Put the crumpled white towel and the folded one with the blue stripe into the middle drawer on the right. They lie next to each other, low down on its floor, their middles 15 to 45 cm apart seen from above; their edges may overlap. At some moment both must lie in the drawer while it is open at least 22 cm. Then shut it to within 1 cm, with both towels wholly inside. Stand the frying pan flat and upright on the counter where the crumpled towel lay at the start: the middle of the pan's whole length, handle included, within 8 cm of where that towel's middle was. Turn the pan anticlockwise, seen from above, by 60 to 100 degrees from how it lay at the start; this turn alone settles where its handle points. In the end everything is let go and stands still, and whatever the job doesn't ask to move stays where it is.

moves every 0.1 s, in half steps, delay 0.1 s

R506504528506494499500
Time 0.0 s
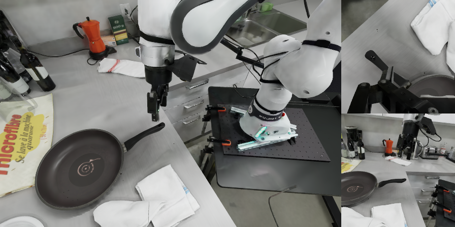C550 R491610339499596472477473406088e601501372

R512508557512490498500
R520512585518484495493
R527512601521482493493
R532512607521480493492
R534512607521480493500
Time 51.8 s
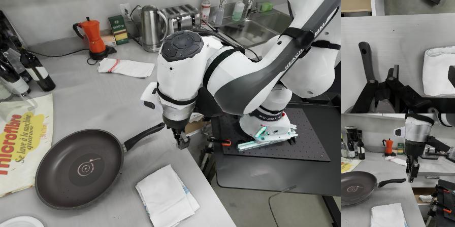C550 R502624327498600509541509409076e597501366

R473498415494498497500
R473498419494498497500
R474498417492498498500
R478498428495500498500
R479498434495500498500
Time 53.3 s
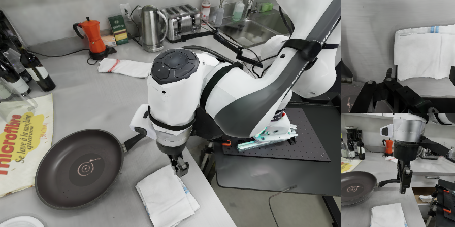C550 R499624307498600502547502412077e588502363

R486496469
R486496469
R486496469
R489498474
R493500483
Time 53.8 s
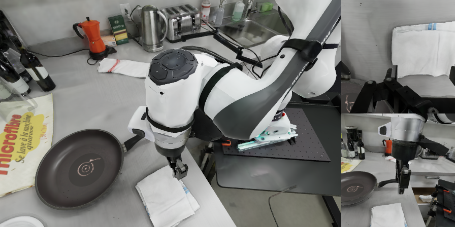C550 R498624304498600501547501412077e587502363

R498502492
hold
R504498503
R505496504
R506496506
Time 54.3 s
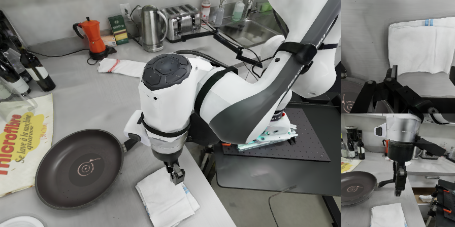C550 R497625302499600500546500411077e584503362

R506496506
R503496505
R503496505
R502496504
R502496504
R502496504
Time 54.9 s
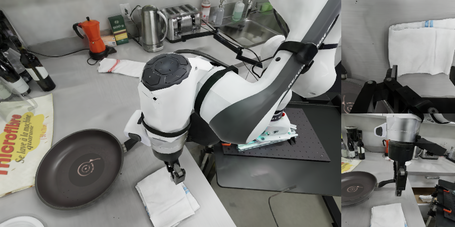C550 R498624302500600500546501411077e585503362

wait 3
R501504502
R501504502
R501504502
R501504502
hold
hold
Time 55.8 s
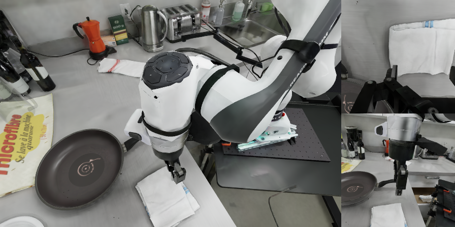C550 R498624303500600501546501411077e585503362

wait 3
R494526497
R492550493
R485576490500496500505
R482592487500496500505
R478600484500494500505
R477602483
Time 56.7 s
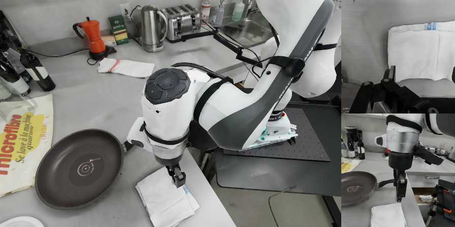C550 R498633302500600501548501412083e580504360

R475600482498496501500
R473598483
R471596484498496501500
R469596485
R469592485498496501500
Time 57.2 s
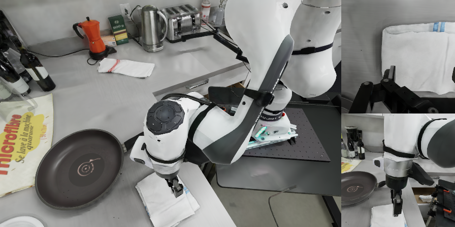C550 R497649301500600501550501414083e567509357

R472586485
R475582486
R477578487
R477578487
R478578489
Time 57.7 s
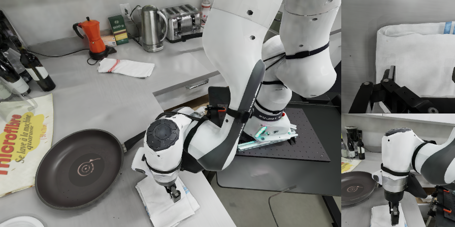C550 R496663300501600501552500414083e556515354

R479558491
R479540491
R480526492
R483526493
R486526494498500501460
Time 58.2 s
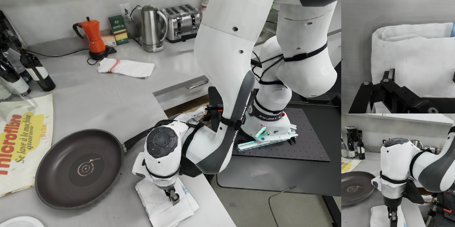C550 R495669300500600501552500414083e552518353

R486526494498500501460
R487526498500500500460e483518484
R492528502502502499460e483518484
R496532505501502497460
R501534506501502497460
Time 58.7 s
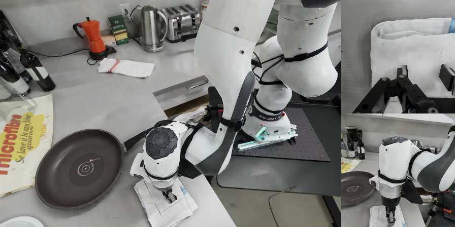C550 R493667298498600500552501415046e552518352

R503534505500502496460
R506536503500500496462
R506536503500500496463
R506536503500500496463
R506536503
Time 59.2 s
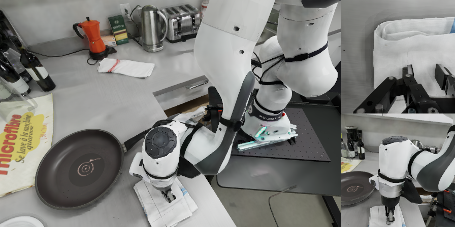C550 R492667298498600500552501414037e552518352

R506536503
R506536503
R506536503
R508504507
R508472511
R509438518
R511410526
R516386543500498496464
R520376559502498495469
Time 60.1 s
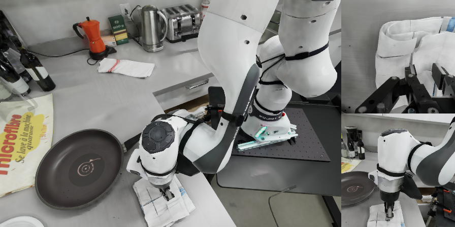C550 R491661299498600500550501414026e556515354

R526382575503496496479
R530392582501496497485
R532406582501496497495
R534416581
R533422580
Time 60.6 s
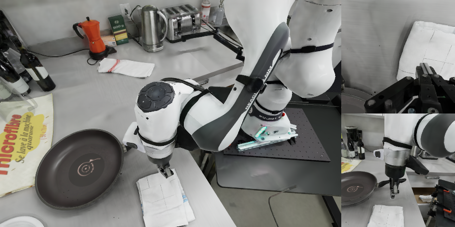C550 R492642310499600500550501413000e572506360

R531424579
R529424580
R527424581
R528426578
R528426574
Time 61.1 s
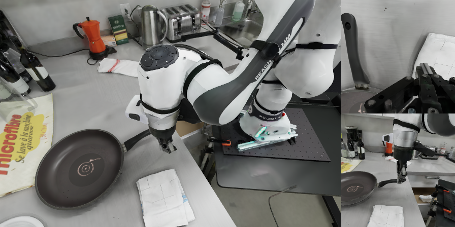C550 R493629323499600501550502413000e586502365

R525446552
R522466533496496497500
R520484517496496497500
R518494509496496497500
R517496507497496495500
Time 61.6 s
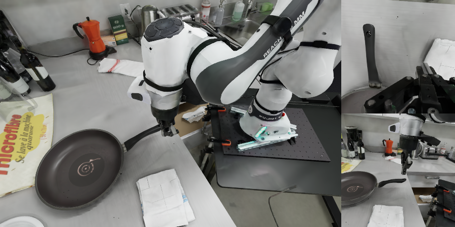C550 R495622330498600502550502413000e595501367

R514496506495496496500
R510494506
R507494505
R504496503
hold
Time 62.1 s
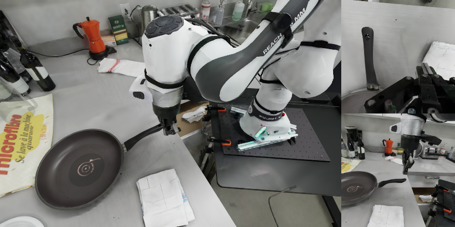C550 R497622331500600500551500414000e596501367

hold
hold
hold
R498512474500504500517
R495522448500510500517
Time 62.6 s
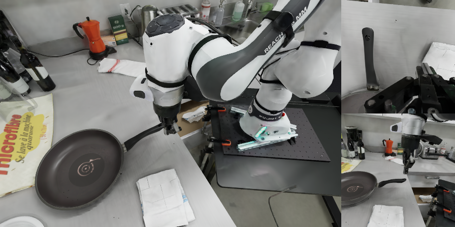C550 R497621331500600500551500414002e596501367

R492532425500516500532
R484540411501520502523
R475542402501522502533
R470544401501522502523
R470534426501516502515
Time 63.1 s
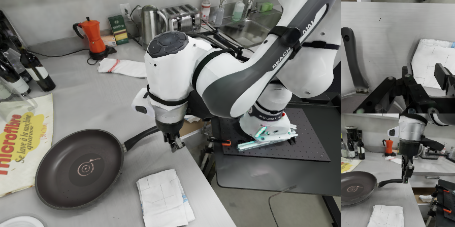C550 R499626320501600500545499410043e592501365

R468532431502516504523
R467530438502514504518
R469528437501514506518
R472524447500512504512
R475522452500510504520
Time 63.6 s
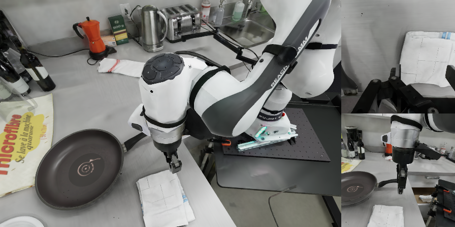C550 R498630310502600500538499407070e584503362

R475520457502510504517
R474520459503508505514
R477520460503508505505
R478520462503508505500
R478518462500508504500
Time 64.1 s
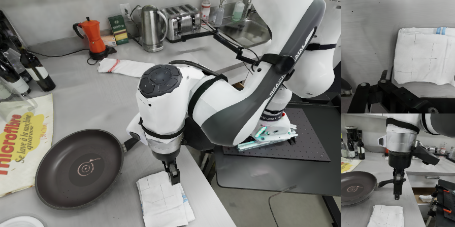C550 R497632305502600500534499406088e580504361

R478518462500508504500
R478516467500506504500
R478514471501504506500
R481512476501504506500
R480512479501504506500
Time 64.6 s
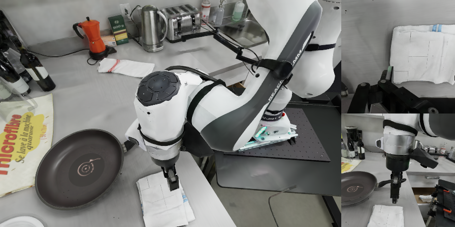C550 R497633302502600499532499405088e578504360

R481510481503504505500
R482510483503504505500
R486510482
R489508488
R493504495
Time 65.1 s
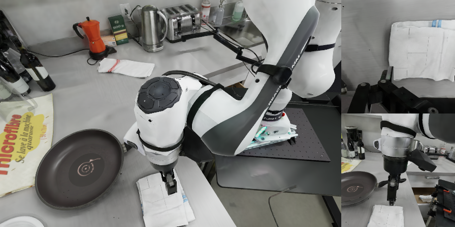C550 R495634300500600500531500405088e576505360

R496500500
R497498504
R500498504
R501498506
R503498505
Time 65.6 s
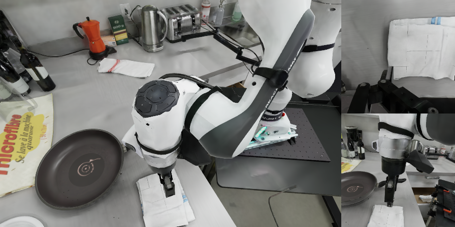C550 R494635299500600500530500405088e574506359

R504498503
R504498503
R504498503
R504498503
R502498504
R501522502
R499548498
R499572494503500501500
R499592489
R497600486503500501500
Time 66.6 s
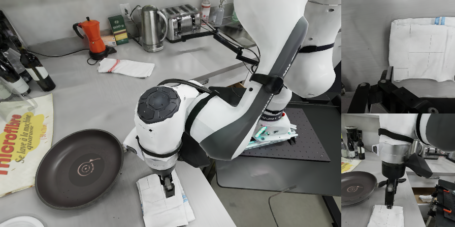C550 R494639300499600502531502405088e571507359

R494602485
R494596485502500499500
R493592486
R490580485
R490574485
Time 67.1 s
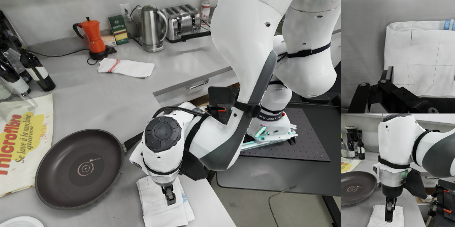C550 R494656299498600504532505405088e560512355

R488566486
R491558487
R491548487
R492534489
R492530489
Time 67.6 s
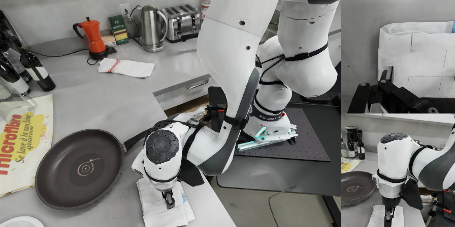C550 R494666298499600504532504405088e553517352

R491526491
R491528491
R493530490
R494530492
R495530491
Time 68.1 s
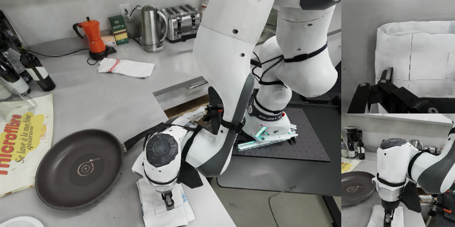C550 R493669298499600504532505405088e551519351

R495526491
R496524493
R496524493
R496524493
R496524493
R496524493
R496522493
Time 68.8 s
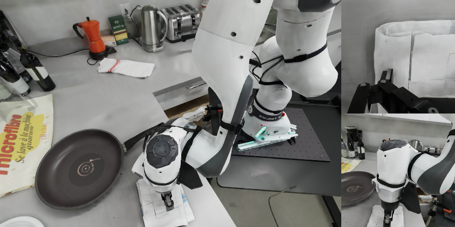C550 R493670298498600504532505405088e551520351

R499522494
R499522494
R500522496
R500522496
R500522496
R500522496
R500522496
R500522496
R500522496
R500522496502502499460
R500522496502502499460
R501522497501502497460
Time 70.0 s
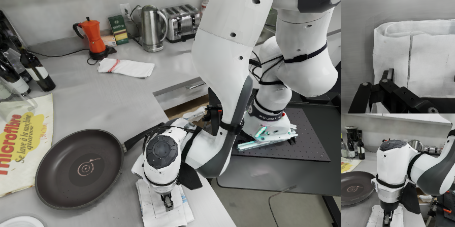C550 R493669297497600504532504405080e551520351

R502528508503502496460
R502534517502504495460
R504536520503504494460
R512540514502502492460
R516542509502500492462
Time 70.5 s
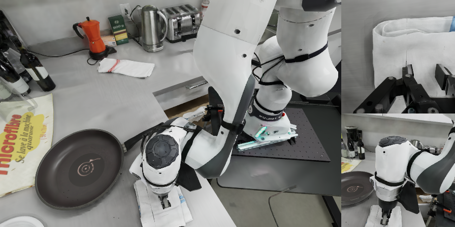C550 R491667296495600503531505405038e552519350

R516542509502500492463
R516542509502500492463
R516542509502502492490
R516542509502502492490
R516542509502502492490
R516542509502502492490
R516542509502502492490
R516542509502502492490
R516542509502502492490
R516542509502502492490
R516542509502502492490
R516542509502502492490
R516542509502502492490
R516542509502502492490
R516542509502502492490
R516542509502502492490
R516542509502502492490
R516542509502502492490
R516542509502502492490
R516524509502502492490
R514508509502502492490
R513492507502502492490
R511474508502502492490
R511458508502502492490
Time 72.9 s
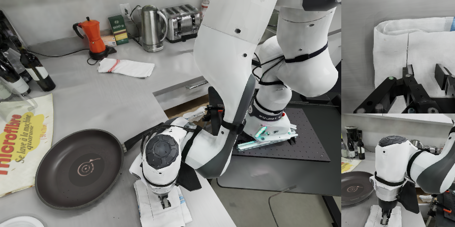C550 R491667296495600504531505405037e552519351

R511444508501502493490
R512422510501500493490
R514408513501498493467
R516400517501498493474
R517394518501498493483
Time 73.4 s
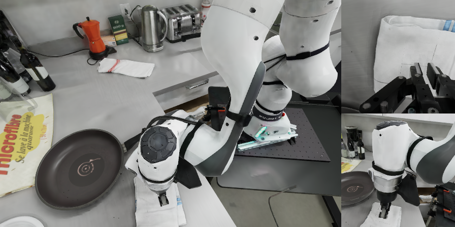C550 R490657296496600504529505405013e557515353

R520394521501496493490
R522396520499496494500
R525424516499496494500
R525454514499496494500
R527478513501496493500
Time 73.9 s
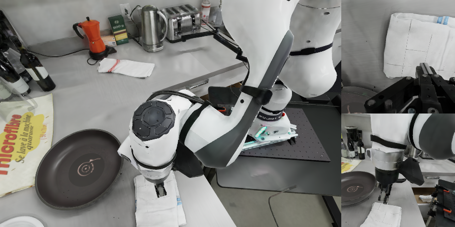C550 R489640297495600504529506405000e567509357

R527492513500496491500
R524496512500496491500
R522494511498498492500
R516492509
R510492506
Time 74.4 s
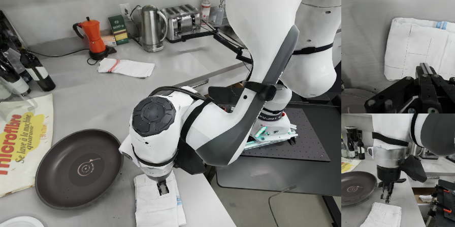C550 R491640298498600504530505405000e569508357

R506492503
R504496500
hold
hold
hold
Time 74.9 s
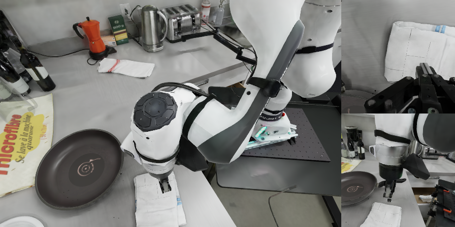C550 R492638299499600504531504405000e570507358

hold
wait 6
R484522508493504499517
R472544519487508498517
R460564528480510497531
R454578533478512496522
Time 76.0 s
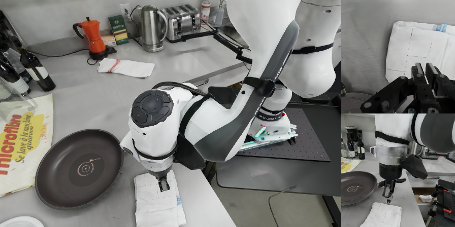C550 R491640300500600501528501404016e568508359

R452582532475512495532
R452582530476512497522
R455580526476512497529
R460578519478510498519
R471558509484506499512
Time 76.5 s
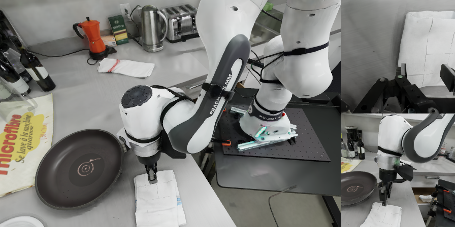C550 R483654308504599487519486403059e558512361

R479554495491502500500
R484548486495500503500
R483540482
R484540483
R485538485
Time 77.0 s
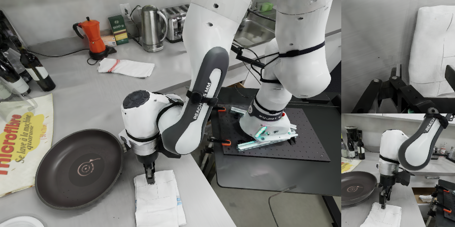C550 R482663310504598482516482403067e550517363

R484536488
R485532490
R485530492
R485530492
R484530495
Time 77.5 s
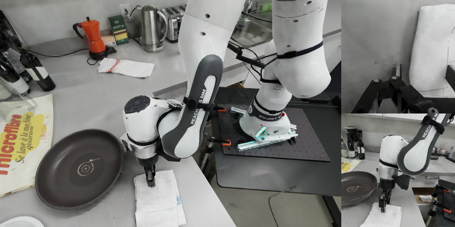C550 R482667310505598481515480403067e547520363

R484528495
R484524495
R486522494502496504500
R486522496
R486522496
R486522496
R486522496
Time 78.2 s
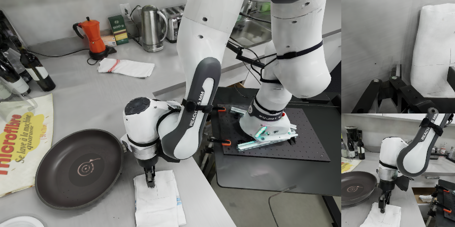C550 R482669309504598481515480403067e546520362

R489522497
R492522498
R495520498
R496520497
R497520499
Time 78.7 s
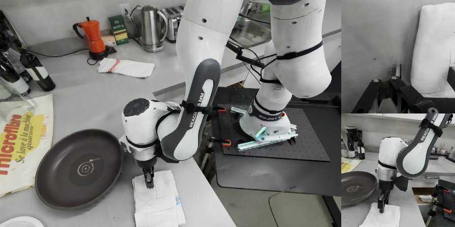C550 R480669309503598481517481403067e546521362

R497520499
R497520499
R497520499
R497520499
R497520499
R499520498
R499520498500500500479
R499520498500500500479
R502518499500500500482e488510499
R500500500500500500493
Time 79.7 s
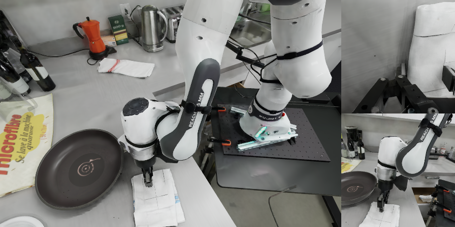C550 R479668309503598481517481403050e546521362

R500500500
hold
hold
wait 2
R500502500500500500494
R500506500501502497494
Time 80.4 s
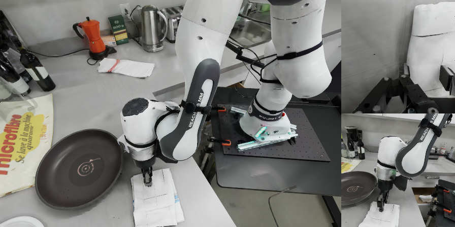C550 R479668309502598481518481403046e545521362

R503506501
R503506501
R503506501
R503506501
R503506501
R503506501
R503506501
R503506501
R503506501
R503506501
R504506500
R503506501
R503506501
R504506500501502497460
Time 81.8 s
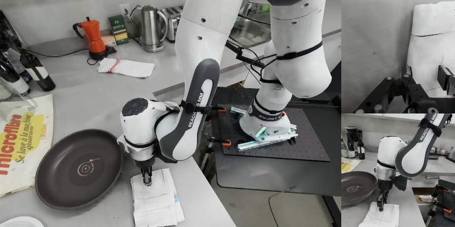C550 R479668309502598481518481403041e545521362

R504506500501502497460
R504506500501502497460
R504506500
R504506500
R504506500
R504506500
R504506500
R504506500
R504506500
R504506500
R504506500
R504506500
R504506500
R504506500
R504506500
R504506500
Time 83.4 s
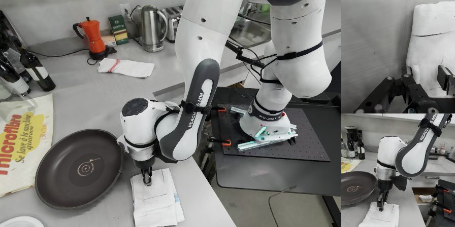C550 R478668309502598481518481403037e545521362

R507508501500502496466
R513512500500502496473
R516514501502502495476
R516514501502502495477
R516514501502502495477
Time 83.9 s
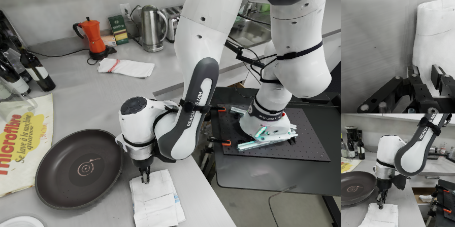C550 R477667309501598481518481403023e545521362

R514510501
R512506501
R512502501
R512498501
R512496501502502495490
R513492500502502495490
R515488499502502495490
R516486501502502495490
R517482498502502495481
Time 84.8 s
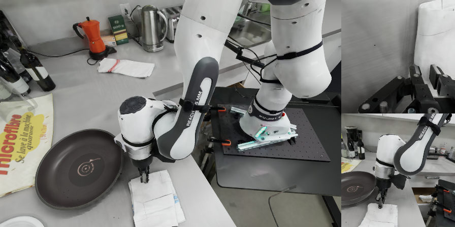C550 R476666309501598481518481403018e546521362

R517480498501502493482
R519478497501502493484
R519474497501502493488
R518468495502502495488
R518462495502502495488
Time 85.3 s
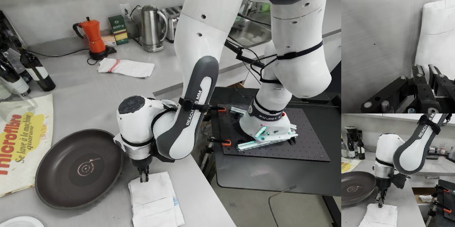C550 R476666308501598481518481403012e546521362

R520456494
R520452494
R517448493
R517444493
R516448496
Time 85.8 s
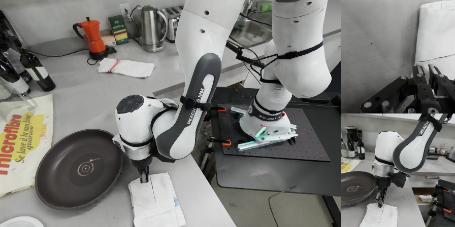C550 R477663307502598481519481404012e547520362

R515456499
R516462501
R514466501
R516468501
R516468501
